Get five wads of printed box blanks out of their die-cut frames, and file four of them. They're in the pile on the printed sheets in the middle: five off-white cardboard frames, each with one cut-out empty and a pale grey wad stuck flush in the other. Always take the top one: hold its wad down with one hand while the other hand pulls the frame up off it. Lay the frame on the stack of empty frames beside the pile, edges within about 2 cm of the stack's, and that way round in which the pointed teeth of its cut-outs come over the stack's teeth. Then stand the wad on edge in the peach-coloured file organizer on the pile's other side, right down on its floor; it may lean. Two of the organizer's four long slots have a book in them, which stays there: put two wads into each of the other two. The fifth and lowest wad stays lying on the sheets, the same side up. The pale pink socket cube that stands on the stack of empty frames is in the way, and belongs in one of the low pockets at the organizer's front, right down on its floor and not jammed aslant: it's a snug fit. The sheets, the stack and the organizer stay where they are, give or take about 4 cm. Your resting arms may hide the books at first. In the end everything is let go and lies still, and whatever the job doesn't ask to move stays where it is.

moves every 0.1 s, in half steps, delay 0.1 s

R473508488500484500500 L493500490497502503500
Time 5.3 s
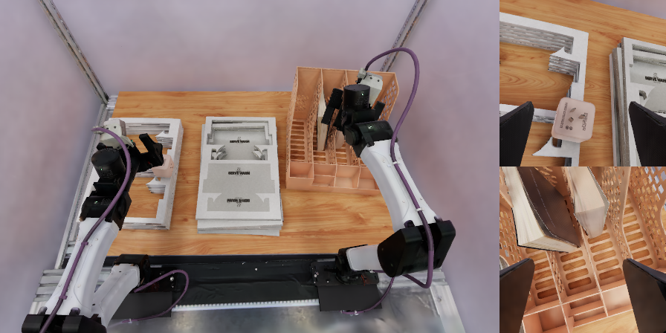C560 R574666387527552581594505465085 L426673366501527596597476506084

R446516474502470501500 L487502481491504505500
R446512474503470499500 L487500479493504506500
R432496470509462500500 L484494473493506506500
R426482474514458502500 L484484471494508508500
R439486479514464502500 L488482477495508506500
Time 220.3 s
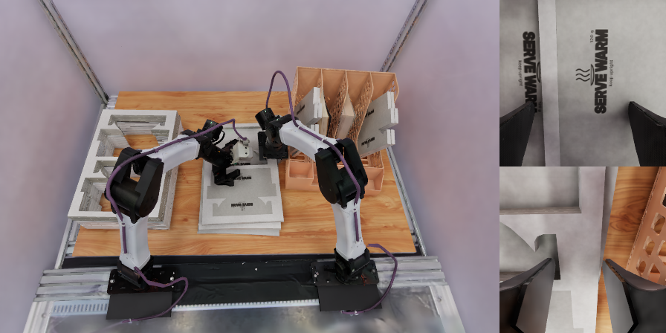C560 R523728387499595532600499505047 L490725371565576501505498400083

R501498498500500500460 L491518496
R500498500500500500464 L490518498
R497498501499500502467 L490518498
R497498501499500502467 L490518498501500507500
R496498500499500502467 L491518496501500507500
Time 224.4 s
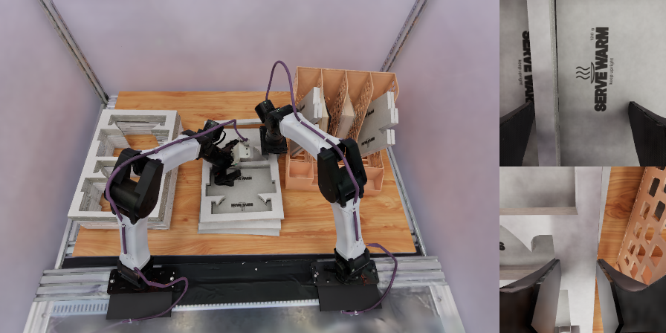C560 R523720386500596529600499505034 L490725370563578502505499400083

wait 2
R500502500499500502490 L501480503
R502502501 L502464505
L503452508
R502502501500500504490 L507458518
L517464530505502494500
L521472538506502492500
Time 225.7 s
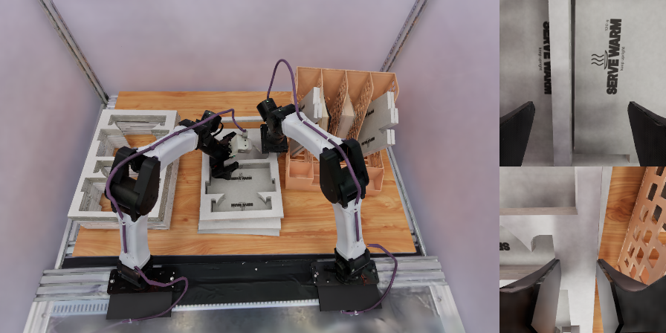C560 R523719387497595530600502505034 L487720374560580502506497400083

R504510495 L522508519503502493490
R503508497 L521506516503502493470
R501506498 L524504515503504493476
R501506498 L524504515503504493483
R501506498 L524504515503502493500
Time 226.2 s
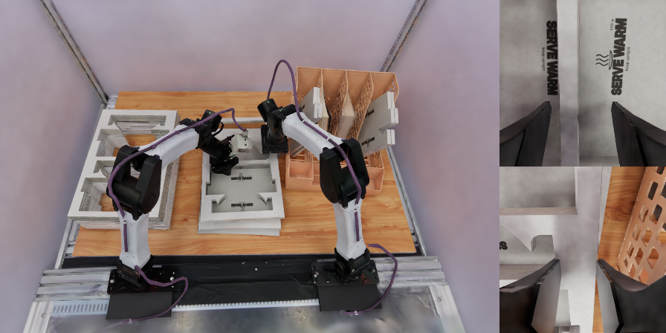C560 R523720387497596529600502506034 L487721375560580501506497400052

R501506498 L524502515503502493500
R501506498 L522500514503502493500
R501506498 L521496512504502491500
R501506498 L518492508503502493460
R501506498 L514492502501502492460
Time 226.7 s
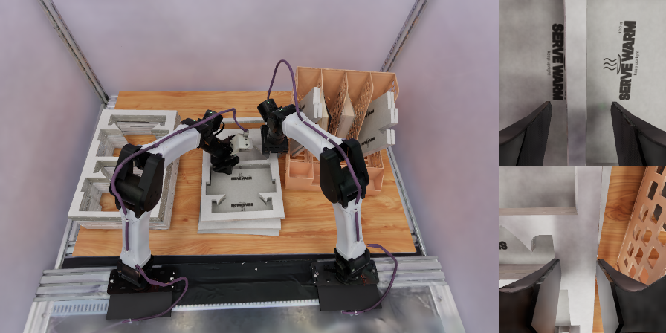C560 R523720387497596529600502506034 L488722377561579502506498400046

R501504498 L512494499500502496460
R501504498 L507496499500500496487
R501504498 L505496498499500497489
R501504498 L504496500499500497489
R501504498 L504498500499500497489
R500504500 L503498499
R500504500 L503496499
R500504500 L503496499
L503498499
R500504500 L503496499
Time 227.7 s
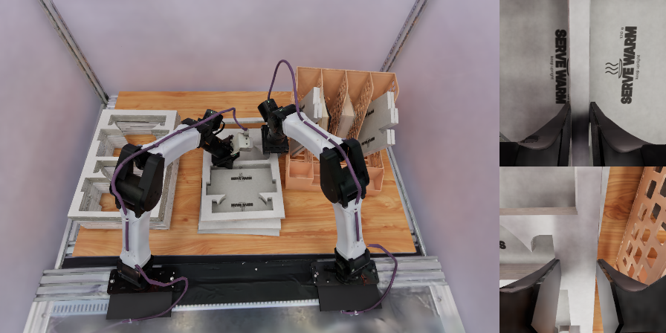C560 R523720387497596529600502505034 L489722377562578502505498400013

hold
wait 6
R500502500500500500516
R502502501500502500516
R502502501500500500515
hold
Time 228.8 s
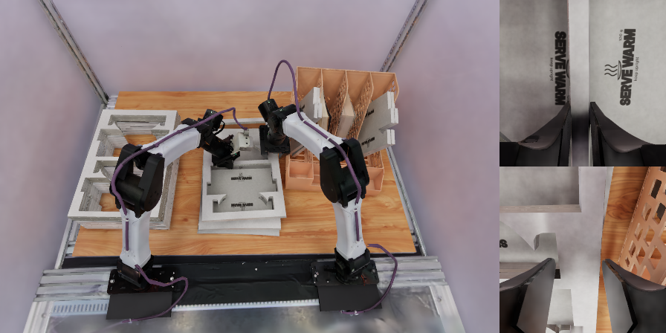C560 R523720386495596528600503506047 L490721377563578502506498400012

R503498503
R503498503
R503498503
R505468502
R505438502505502498500
R505414502
R507384499511502500500 L497462501
R513362490514502504500 L497424501502500501490
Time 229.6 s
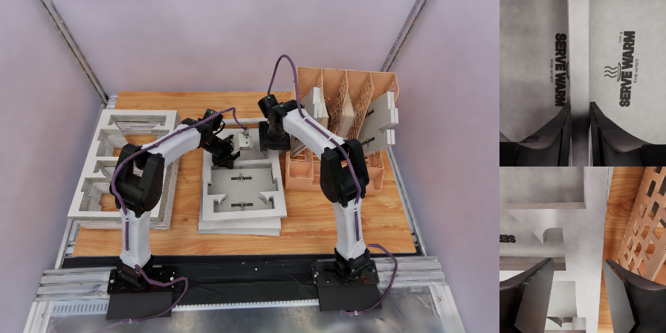C560 R522715388495596529600504506048 L490721377563577502506497400012

R518344484517502505500 L497386501502498501490
R522326481521502507500 L497360501
R518358484519502506500 L495386496
R522362481519502506500 L490380487501496503490
R526370476515502505500 L488380482
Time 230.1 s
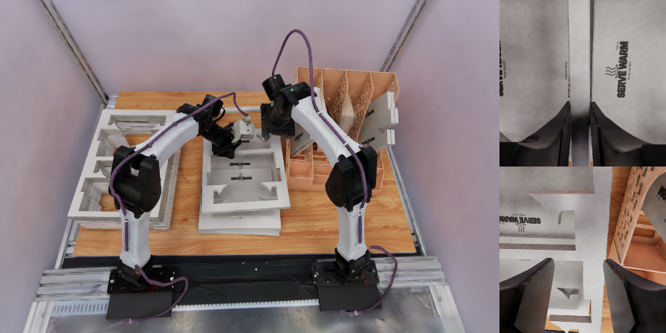C560 R522692388490592537599508506048 L491706380564577503506499400012

R534364469514502504510 L488378482497490503490
R541352461517502505510 L488382482498484504490
R557376440513502501533 L480422476496474505490
R566398424507500499527 L472450470493468506490
R568414421505500498519 L468462475495464506490
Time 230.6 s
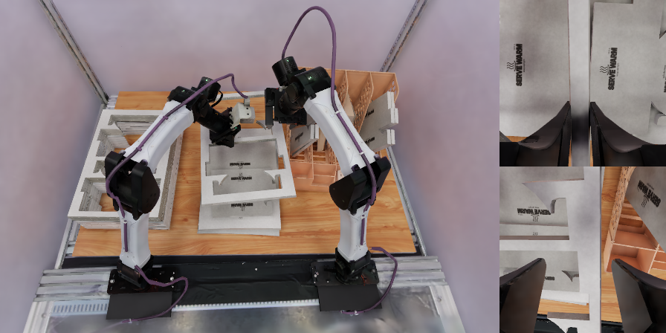C560 R524674386487589544599511506064 L491690380565576506509499400012

R553440440 L459470479499456506490
R535466461 L454476490503448503490
R521490477 L447480496507440503490
R514502484 L443476505510434502490
R512500488 L444472512513432501490
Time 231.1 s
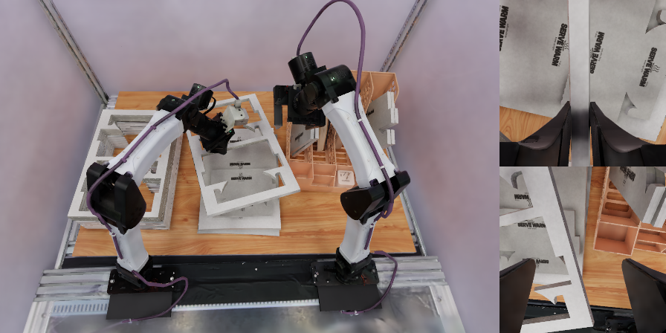C560 R531663377487587547599512506083 L484688372559579515533493406012

R511498490 L444472519514430502490
R510494491 L440476522513430501490
R510492493 L436480522512428503490
R507490494 L433480523513426501490
R503490497 L431480526514424502490
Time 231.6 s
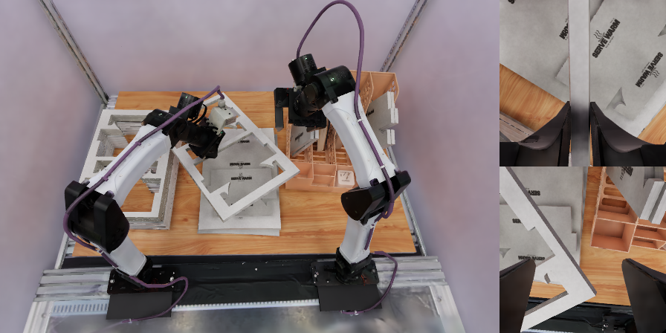C560 R533664376488588545599510507083 L476687369550581532561494421012

R501494498 L431480526516424503490
L434478530516424503490
L433478532516424503490
L435478532516424503490
L435480532518424504490
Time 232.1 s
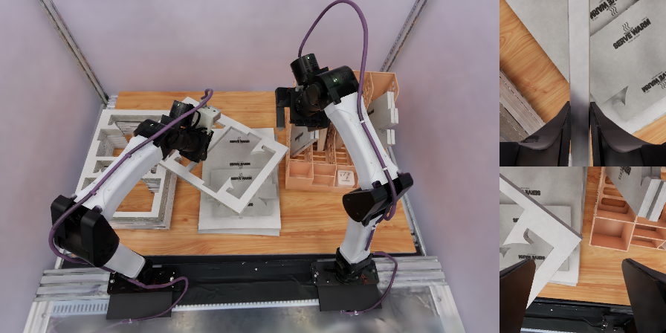C560 R533663376488588546599511507083 L468688367535582545583495444012

L434480530518424504490
L434480530518424504490
L437478529517424505490
L435478528517422505490
L435480524516422507490
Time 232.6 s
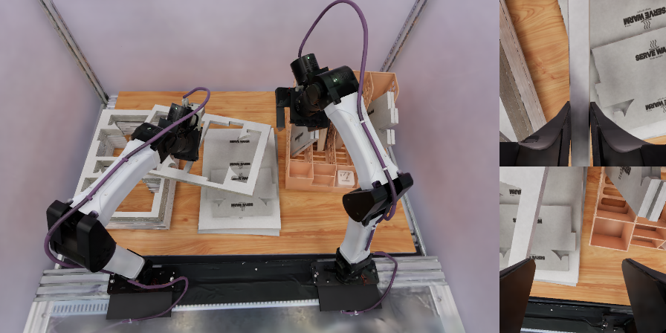C560 R533663376488588546599511507083 L460688368515582555598496479012

L432480520516422509490
L430480519515422511490
L429478521515422511490
L431478522514422513490
L431478526516422514490
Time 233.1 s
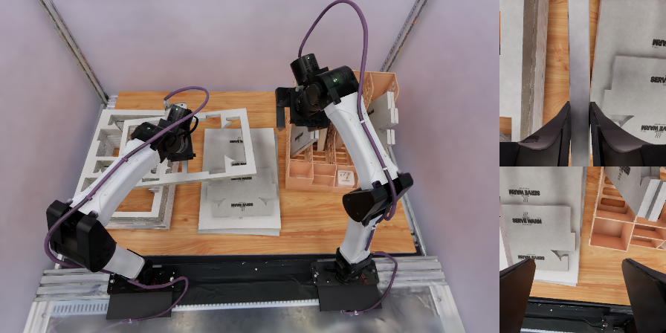C560 R533663376488588546599510507083 L452688368494583556599497515012

L430482524515422515490
L426484519512422516490
L423484516512422518490
L420482517513422519490
L412484516513422521490
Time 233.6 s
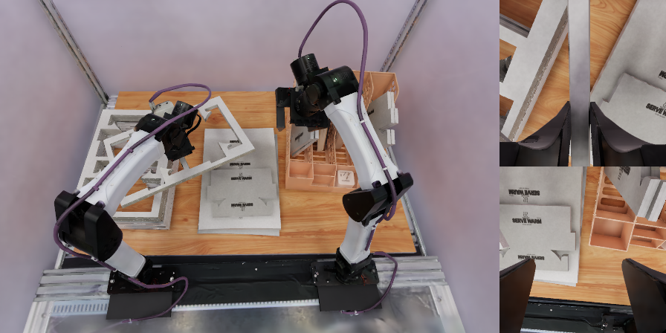C560 R533663376488588546599510507083 L448688369476584549588497548012

L404484514512422523490
L398484512511422525490
L393484509510424526490
L390486506508424527490
L378488505507426529490
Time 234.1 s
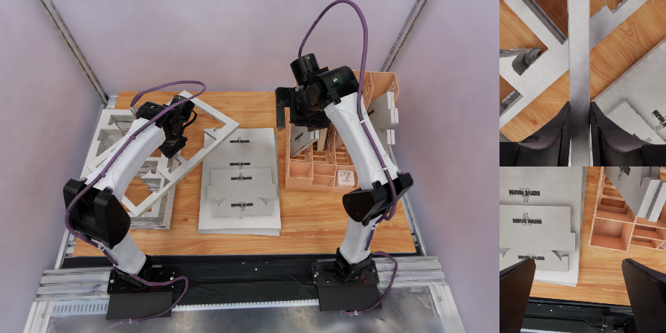C560 R533663376488588546599510507083 L439688370460585536563497577012

L374488503504430530490
L388488501503446532490
L395486499502456534490
L405484497502464534490
L409484499501468531490
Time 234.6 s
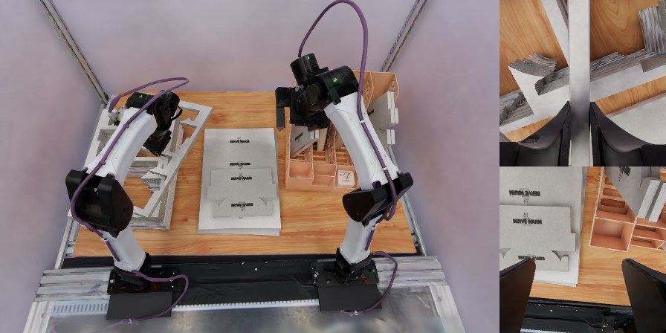C560 R533663376488588546599510507083 L427690371452585520535498594012

L408484501501472533490
L415484499499476532490
L422484498499480532490
L427484496499482532490
L427484496498482534490
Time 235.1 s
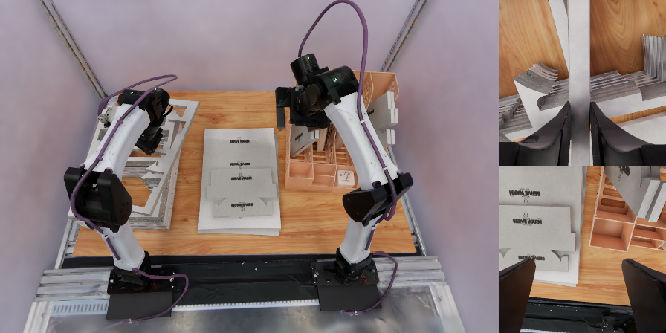C560 R533663376488588546599510507083 L421690372450585515524497597012

L426482493496482533490
L427484496496482533490
L431482493496486533490
L438482492496488533490
L442480492496492533490
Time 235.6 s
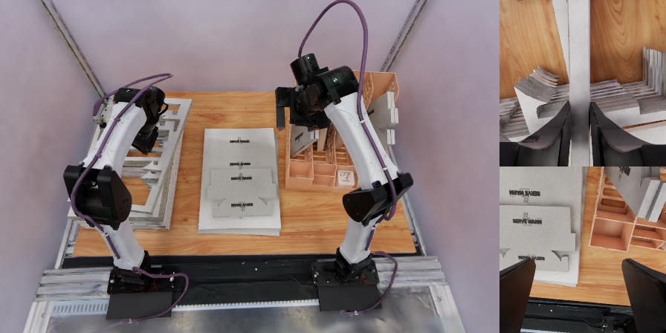C560 R533663376488588546599510507083 L418691372449585512518497598012

L445480491496492533490
L444482493496492533490
L444482493496492533490
L446482493497494531490
L452482494498496530490
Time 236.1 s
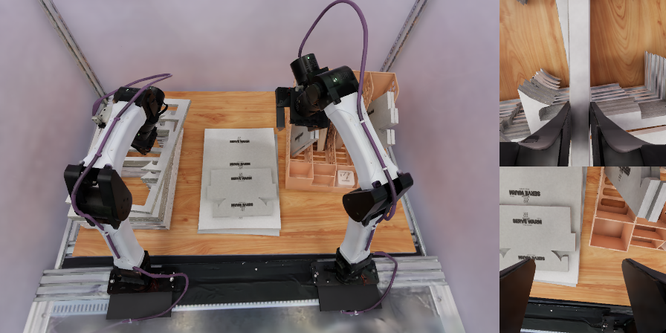C560 R533663376488588546599510507083 L417690372447584510516499599012

L458482497499498526490
L468484499501500522490
L475488502503500519490
L481490503502500514490
L488494503502500510490
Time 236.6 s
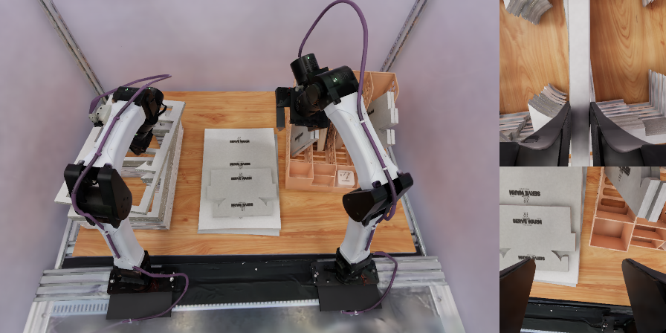C560 R533663376488588546599510507083 L412689371439579508515501599012

L495496502
hold
hold
hold
L504502502
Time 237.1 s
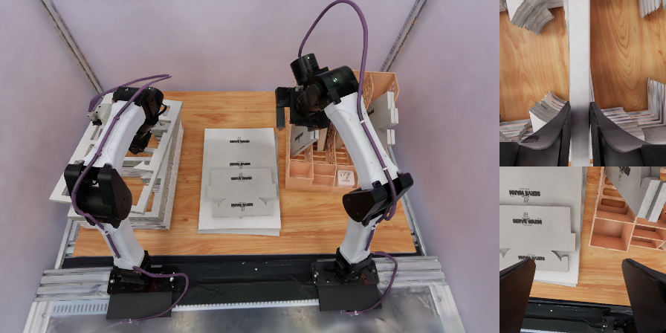C560 R533663376488588546599510507083 L411688371436577508514501599012

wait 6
L500514500501496498490
L496524500503490499490
L494536499503486499490
L492544499502482501490
L489546500502480501490
L487546501500482500490
L485538500499484502490
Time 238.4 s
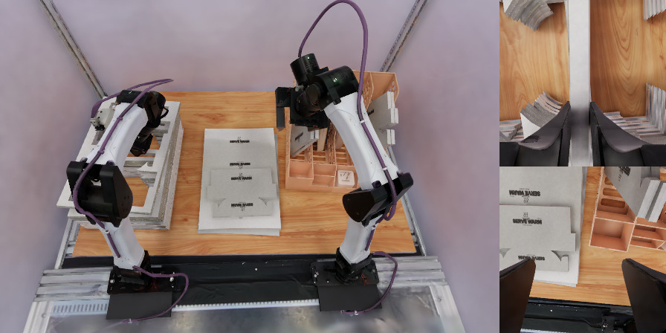C560 R533663376488588546599510507083 L411693372436577506507499600012

L486532496499488502490
L489528495499492502490
L492526494
L492524494
L491524496
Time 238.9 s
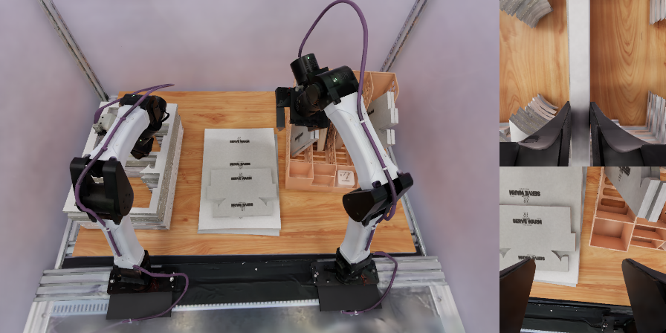C560 R533663376488588546599510507083 L410697372436577503503498600012

L492524494
L492518494
L492512494
L492508494
L492508494
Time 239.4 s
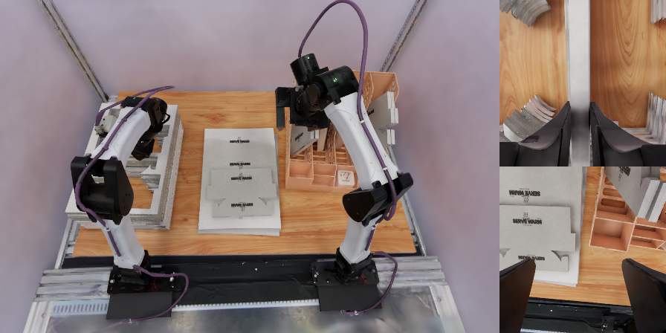C560 R533663376488588546599510507083 L410699372436577504502497600012

L491508491
L491508491
L492508492
L495504496
hold
hold
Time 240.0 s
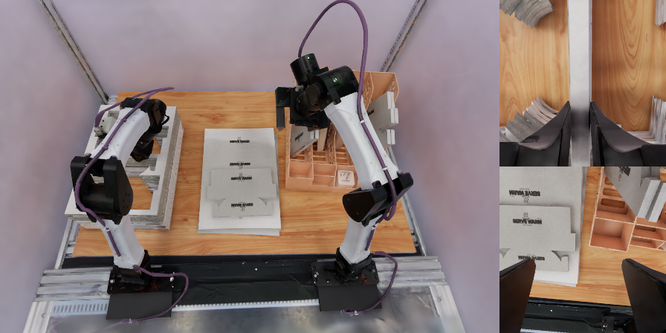C560 R533663376488588546599510507083 L409700372436576502501498600012

L498500499498500499529
L498500499498500499529
L498500499498500499526
L507504499
L512506499499500493500
L512506499499500493500
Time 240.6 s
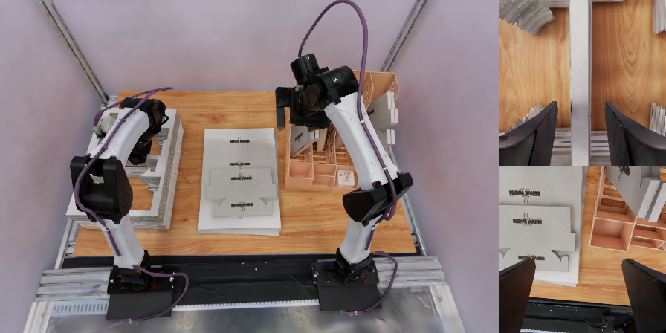C560 R533663376488588546599510507083 L407700372433574502501498600040

L512506499499500493500
L512486499499500493500
L510466498
L509436489508500497519
L508418477513502499519
L506404457523502502539
L506380448534502502527
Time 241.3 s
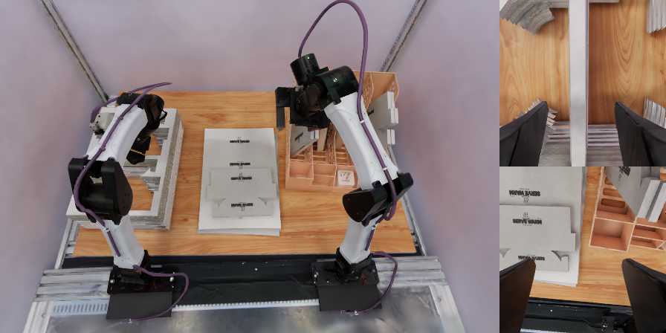C560 R533663376488588546599510507083 L408694372434575503501496600061

L504400456530500502519
L503438469518500504500
L501482483504500506500
L501504494498502505500
L502504495498502505500
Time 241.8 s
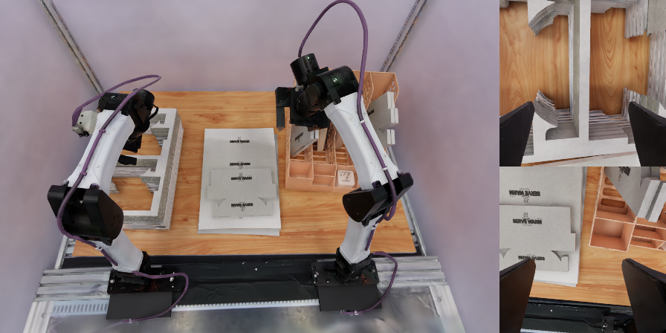C560 R533663376488588546599510507083 L408680366435575515500480598083

L500504496498502505500
L502502496498502505500
hold
hold
hold
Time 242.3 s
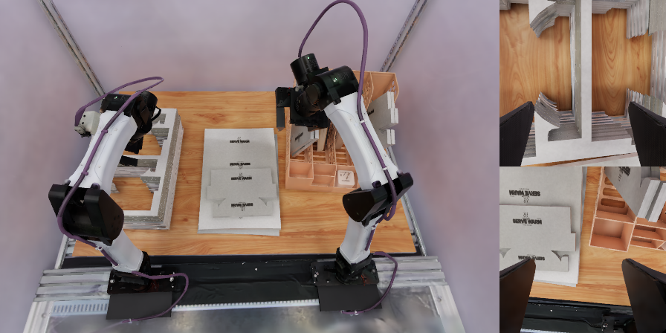C560 R533663376488588546599510507083 L409680366434573515501481598083

hold
hold
hold
hold
hold
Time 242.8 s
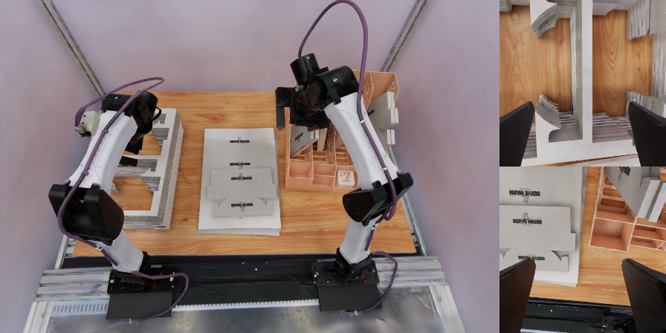C560 R533663376488588546599510507083 L408680366433573514501482598083

hold
hold
hold
hold
hold
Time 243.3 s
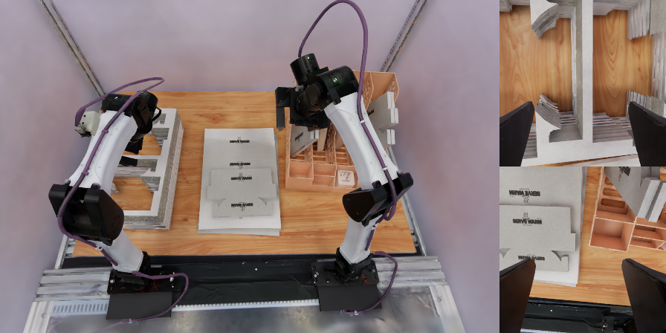C560 R533663376488588546599510507083 L408680366433573514501482598083

hold
hold
hold
hold
hold
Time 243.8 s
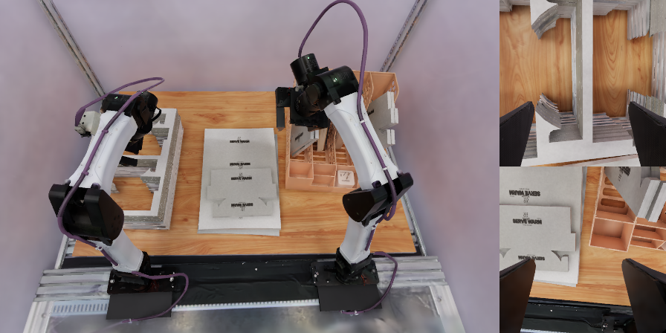C560 R533663376488588546599510507083 L408680366433573514501482598083

done
